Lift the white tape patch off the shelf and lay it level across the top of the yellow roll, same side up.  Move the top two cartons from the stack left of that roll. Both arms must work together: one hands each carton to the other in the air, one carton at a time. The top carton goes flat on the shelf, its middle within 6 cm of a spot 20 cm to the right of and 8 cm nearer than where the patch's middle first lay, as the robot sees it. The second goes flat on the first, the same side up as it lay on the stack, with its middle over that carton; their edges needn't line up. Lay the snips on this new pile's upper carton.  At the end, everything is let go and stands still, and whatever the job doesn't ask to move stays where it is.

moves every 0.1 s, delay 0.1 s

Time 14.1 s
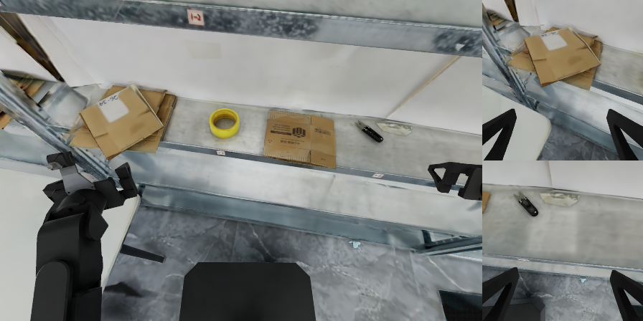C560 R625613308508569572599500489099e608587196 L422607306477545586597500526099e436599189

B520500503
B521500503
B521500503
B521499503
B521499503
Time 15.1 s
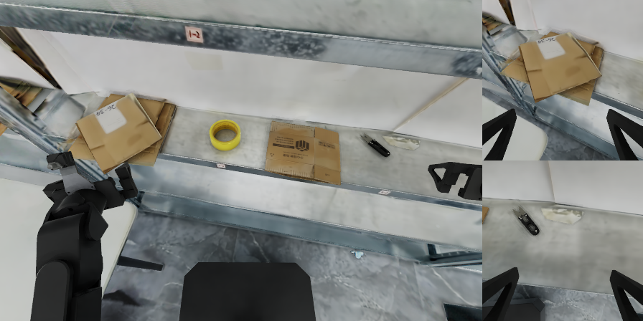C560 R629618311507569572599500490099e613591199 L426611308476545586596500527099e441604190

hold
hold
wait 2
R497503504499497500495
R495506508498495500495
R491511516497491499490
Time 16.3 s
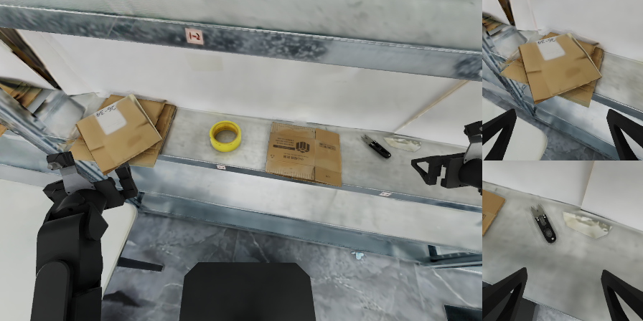C560 R621624322490573567599498517077e621588212 L426611307476545586596500527099e441604190

R489518522495487499490
R492518522495488499493
R492518522495488499490
R491519522495488498493
R492519522495488498490
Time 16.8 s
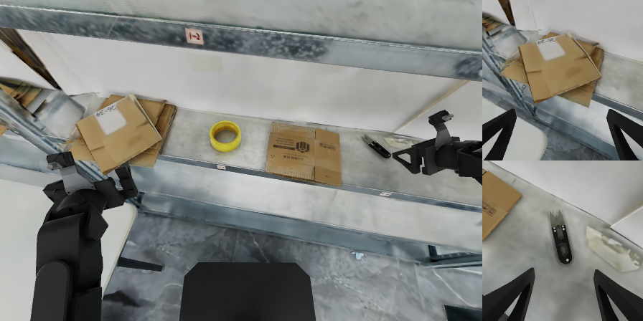C560 R614631333475578558591499541060e625585229 L426611307476545586596500527099e441604190

R491519522494488498494
R494519520494489498494
R495518518495490499500
R499514510496495499500
R500515504
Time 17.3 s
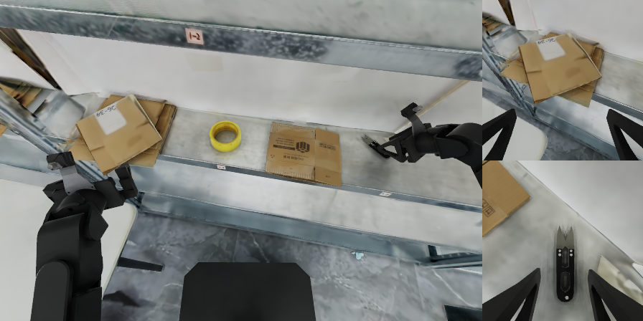C560 R610637342467581548582500557051e626582244 L426611307476545586596500527099e441604190

R498518502499499499500
R496518501
R494513502
R492509501
R491507501
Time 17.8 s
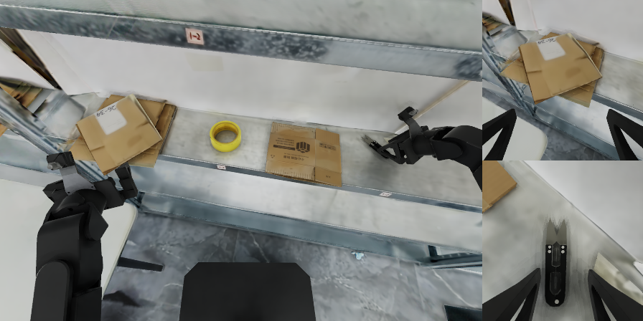C560 R612641342469582547582499557051e626581247 L426611307476545586596500527099e441604190

R490505501499499502495
R490505502499499502495
R490505502500499502490
R490504502500499501490
R492504501499499501490
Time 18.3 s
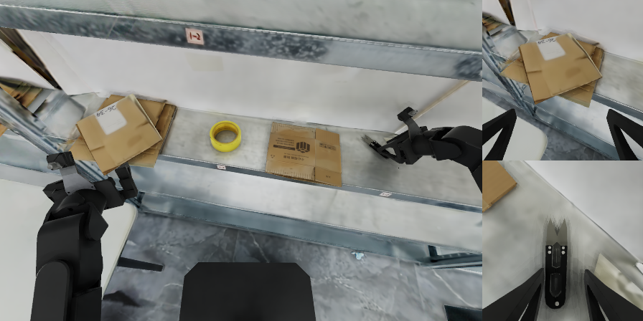C560 R611642342467582547582500557040e625581247 L426611307476545586596500527099e441604190

R496502501500499500490
R500500501500500500490
R500501500500500500490
R499500500500500500490
R500501500500500500490
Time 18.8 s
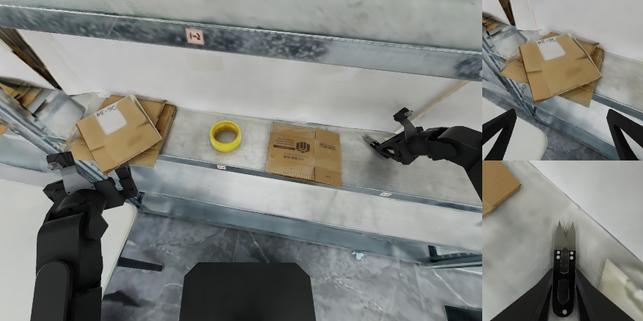C560 R610643342467582546581500558020e625582248 L426611307476545586596500527099e441604190

R499500500500500500490
R500501500500500500491
R499500500500500500495
R500501500500500500495
R499496500500500500495
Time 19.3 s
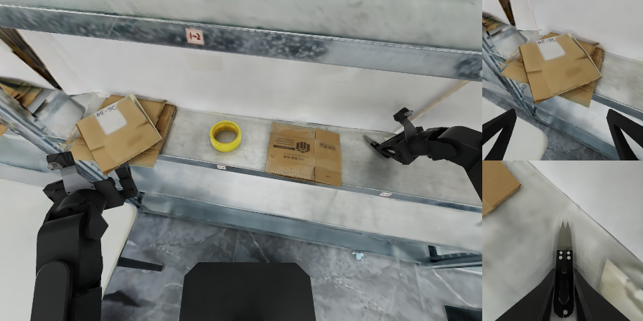C560 R610643342467582546581500558019e625582248 L426611307476545586596500527099e441604190

R499493499500500500505
R500488500
R500484501
R503489500
R504494499
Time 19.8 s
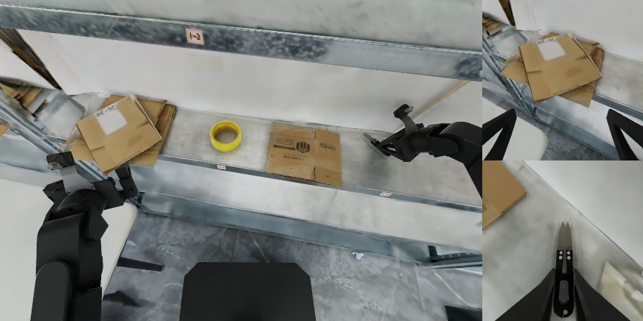C560 R608639343466582546581501559019e625582248 L426611307476545586596500527099e441604190

R505498497
R506498498
R506497498
R506498498
R504498498
R505498498
R504498500
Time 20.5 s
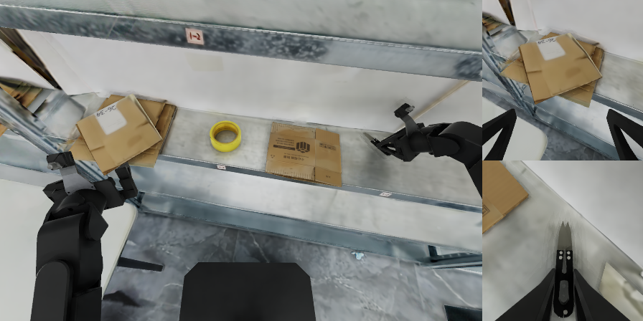C560 R608639342466582546581501559019e625582247 L426611307476545586596500527099e441604190

R505498500
R502499500
hold
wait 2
R497502496
R494503492
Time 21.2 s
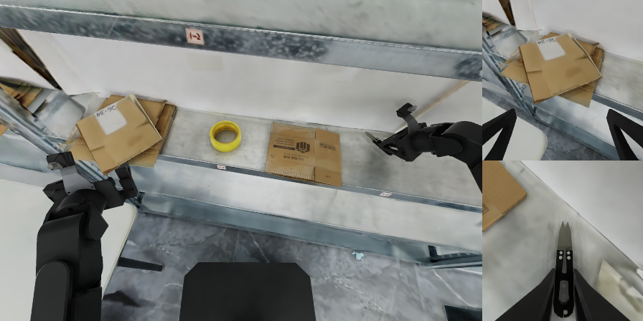C560 R609639342467582546581500558019e625582246 L426611307476545586596500527099e441604190

R491506488
R489508487
R491508492
R493509497
R495508501
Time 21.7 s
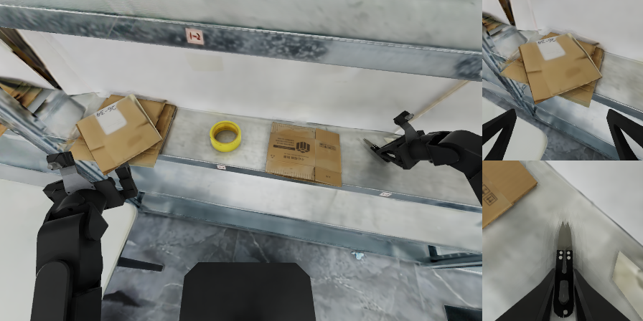C560 R607641338467582546581500558019e625583242 L426611307476545586596500527099e441604190

R496509500
R496508500
R495507500
R495507500499500501527
R494507500499500501527
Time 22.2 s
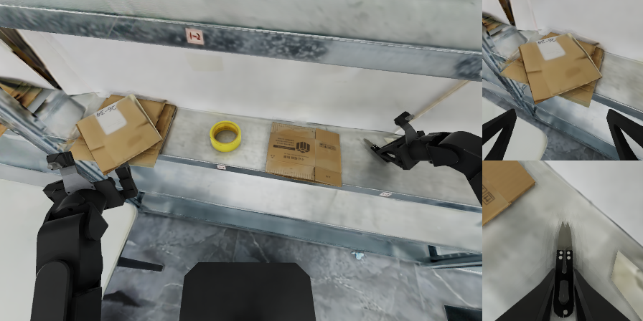C560 R608641338467582547582499558027e625584242 L426611307476545586596500527099e441604190

R494507500499500500518
R493505500
R493499500
R497494500
R499486501
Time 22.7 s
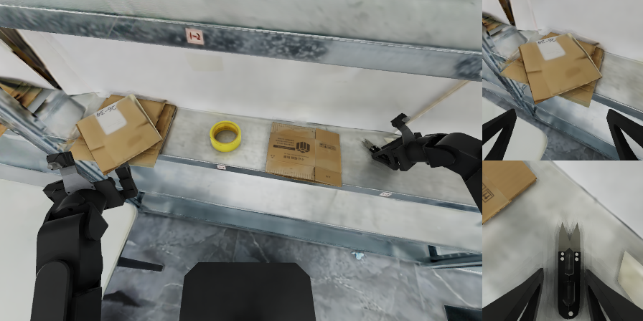C560 R607643337468583545582500558044e624584242 L426611307476545586596500527099e441604190

R499480502
R506482504504503501511
R512489503505507501511
R520496500506512501516
R523497500509515502511
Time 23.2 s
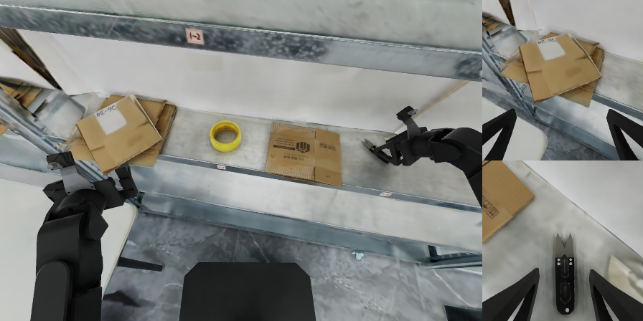C560 R608637340469580551585500552056e624585240 L426611307476545586596500527099e441604190

R524496501509516502516
R520496501509516503511
R517496502510516503516
R518497501509517503511
R519497501509517503516
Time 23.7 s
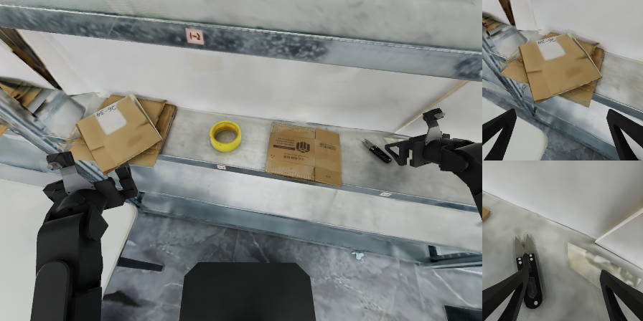C560 R621636342487568572598497521082e621590232 L426611307476545586596500527099e441604190

R519496503510516503511
R519497502509516503513
R518499501508515502508
R510500499505509501505
R505506500502504501500
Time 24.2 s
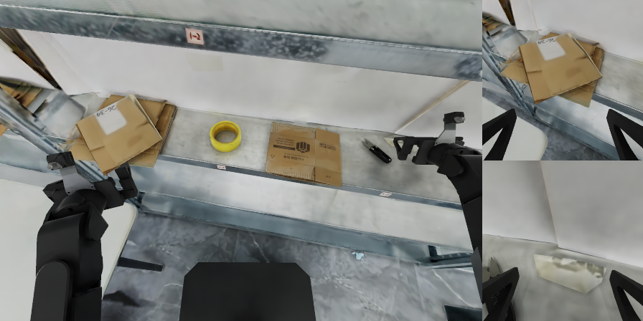C560 R629634344503556583600499496099e615595229 L426611307476545586596500527099e441604190

R506508503501503501500
R507511503500504501500
R503506504
R501504504
R501505503
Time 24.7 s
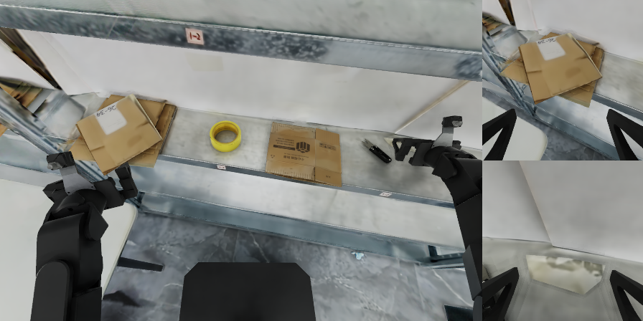C560 R631637345506555583600500493099e613596230 L426611307476545586596500527099e441604190

R501507503
R500507503
R499506503
R499505502
R498504501
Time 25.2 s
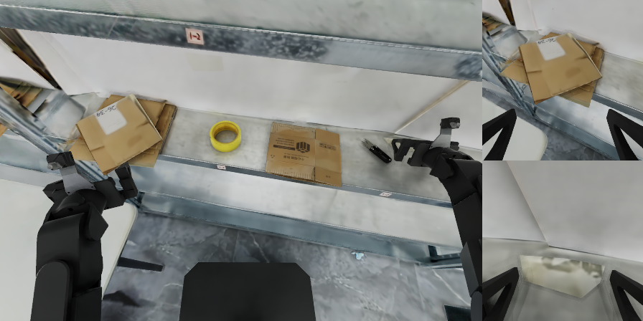C560 R632640345507555583600500492099e613596231 L426611307476545586596500527099e441604190

R498502501
R498501501
R499500502
hold
hold
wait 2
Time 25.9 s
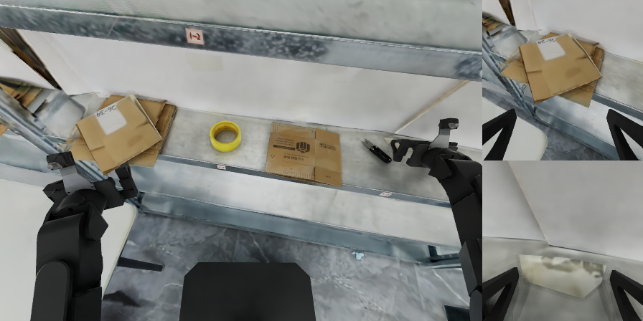C560 R632640345506555583600500492099e613596231 L426611307476545586596500527099e441604190

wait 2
R499503500
R498506499
R498507498
R499505499
R500502499
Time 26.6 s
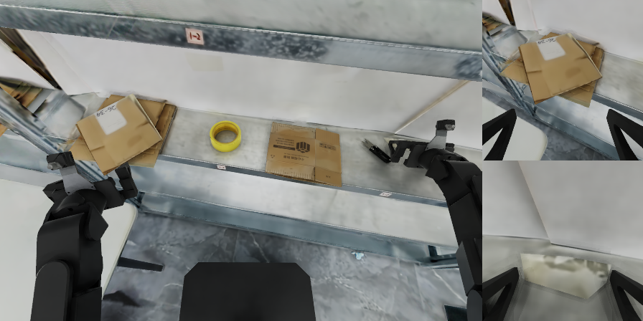C560 R631642345506555583600500492099e612596232 L426611307476545586596500527099e441604190

hold
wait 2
R501502499
R501505499
R502505499
R501504499
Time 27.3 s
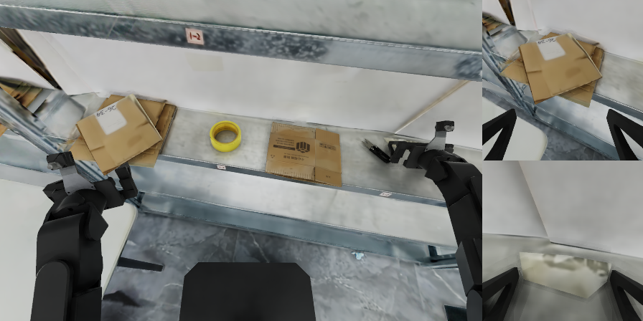C560 R631643345506555583600500492099e612596232 L426611307476545586596500527099e441604190

R501502500
hold
hold
R501502499
R501502499
R500502499
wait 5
R500502499500500500481
R500502499500500500481
R500502499500499500488
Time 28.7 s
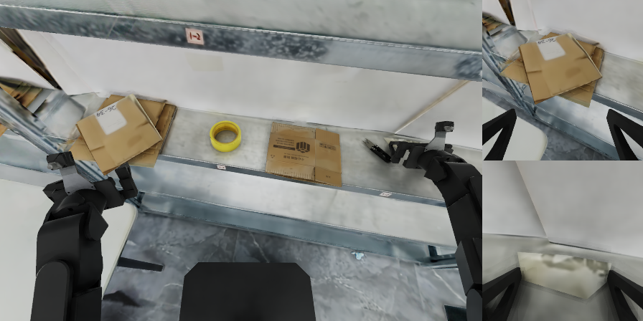C560 R631643346507554584600500492094e612596232 L426611307476545586596500527099e441604190

R500502499500499500488
R500500499499500500488
R501498499
R500494500
R500492500
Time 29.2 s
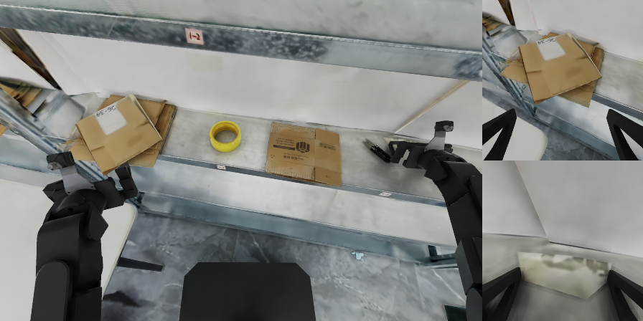C560 R631643346506555583600500492094e612596232 L426611307476545586596500527099e441604190

R501489500
R501487499
R501482499
R501480498
R502477496503500499490
